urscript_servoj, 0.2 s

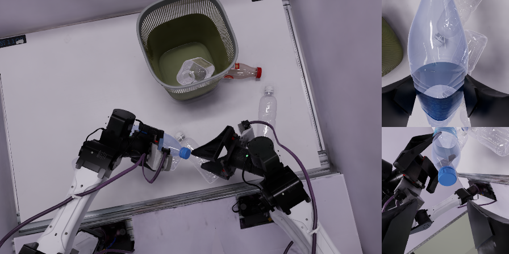R joints 20 51 46 -32 -34 88, 204 -101 252, 44 75 -50, -54 -23 -81, 76. L joints -34 98 85 -56 38 76, 274 25 170, -12 -66 -74, -90 39 -20, 66. Camera 226 -78 1030, 9 -1 -100, -20 -98 0
servoj([0.3420, 0.8986, 0.8068, -0.5608, -0.5957, 1.5391]) # right
rq_move(28) # right
servoj([-0.5961, 1.7175, 1.4764, -0.9806, 0.6613, 1.3296]) # left
rq_move(58) # left

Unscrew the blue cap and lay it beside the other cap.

servoj([0.4076, 0.9256, 0.7588, -0.4636, -0.5396, 1.5845]) # right
rq_move(99) # left
